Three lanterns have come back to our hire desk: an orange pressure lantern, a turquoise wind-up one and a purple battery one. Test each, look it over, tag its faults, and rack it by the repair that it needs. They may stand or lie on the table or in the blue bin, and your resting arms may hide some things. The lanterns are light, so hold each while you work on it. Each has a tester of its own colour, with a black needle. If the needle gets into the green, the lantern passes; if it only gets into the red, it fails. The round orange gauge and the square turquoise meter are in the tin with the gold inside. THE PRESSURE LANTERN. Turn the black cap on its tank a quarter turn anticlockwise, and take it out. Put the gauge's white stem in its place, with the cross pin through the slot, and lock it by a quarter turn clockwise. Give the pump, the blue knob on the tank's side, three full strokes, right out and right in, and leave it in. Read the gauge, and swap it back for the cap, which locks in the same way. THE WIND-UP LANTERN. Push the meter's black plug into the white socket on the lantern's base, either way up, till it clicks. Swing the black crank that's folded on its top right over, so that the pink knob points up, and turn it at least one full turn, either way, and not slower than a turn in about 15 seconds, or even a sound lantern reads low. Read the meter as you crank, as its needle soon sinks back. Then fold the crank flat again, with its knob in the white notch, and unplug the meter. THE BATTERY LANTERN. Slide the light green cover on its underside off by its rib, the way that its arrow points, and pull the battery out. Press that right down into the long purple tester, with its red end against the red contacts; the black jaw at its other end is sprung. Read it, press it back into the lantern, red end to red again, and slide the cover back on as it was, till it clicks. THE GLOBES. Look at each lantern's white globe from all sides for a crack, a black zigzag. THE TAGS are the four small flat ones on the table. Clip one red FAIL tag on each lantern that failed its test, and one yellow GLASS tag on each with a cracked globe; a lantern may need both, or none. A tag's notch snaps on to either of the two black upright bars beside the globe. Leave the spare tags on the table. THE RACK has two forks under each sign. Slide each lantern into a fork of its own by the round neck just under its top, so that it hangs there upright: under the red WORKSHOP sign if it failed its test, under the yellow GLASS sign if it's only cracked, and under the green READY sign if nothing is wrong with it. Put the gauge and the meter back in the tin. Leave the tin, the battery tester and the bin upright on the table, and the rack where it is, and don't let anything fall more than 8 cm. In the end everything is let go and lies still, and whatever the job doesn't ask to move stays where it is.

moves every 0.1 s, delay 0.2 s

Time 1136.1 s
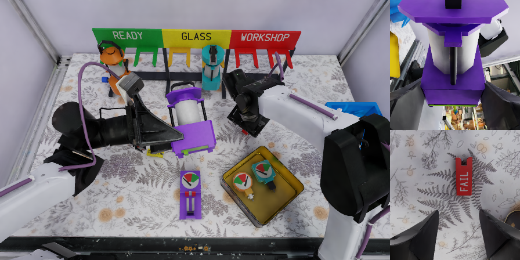C560 R544665350527588539576505435052 L497605309598492517497404473068

R510503500499500494500
R507503499499500496500
R505501499
R503500499
hold
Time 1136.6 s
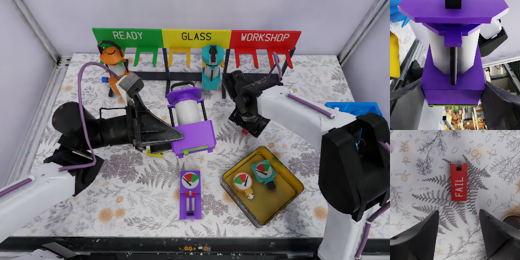C560 R546666350532587538577501436052 L497605309598492517497404473068

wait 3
R501506503
R503511506
R504514509
R503513508
R503512508
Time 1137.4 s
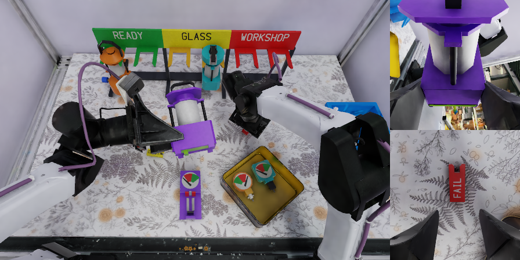C560 R547667350533587538577499436052 L497605309598492517497404473068

R501509507
R501510507
R502512506
R503514506
R503514505
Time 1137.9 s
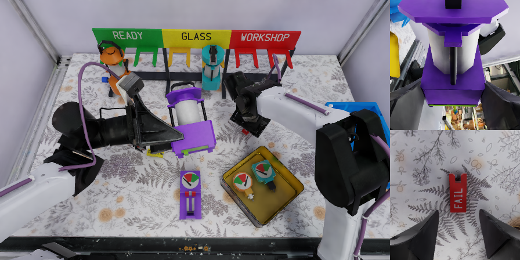C560 R548670353533586538577499436052 L497605309598492517497404473068

R502512503
R500510501
R500508499
R499507498
R500507498
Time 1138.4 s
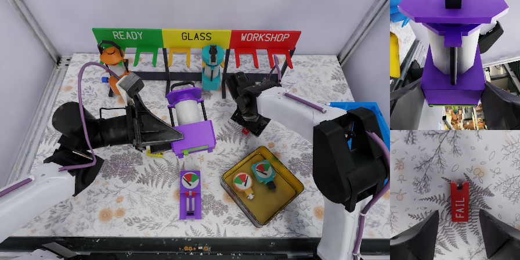C560 R549672355533586539577500436052 L497605309598492517497404473068

R500508498
R500507498
R500506498
R499504498
R498502499
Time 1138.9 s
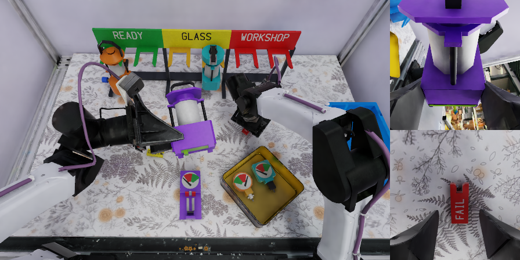C560 R549673354533586539577500436052 L497605309598492517497404473068

R498501499
hold
hold
hold
hold
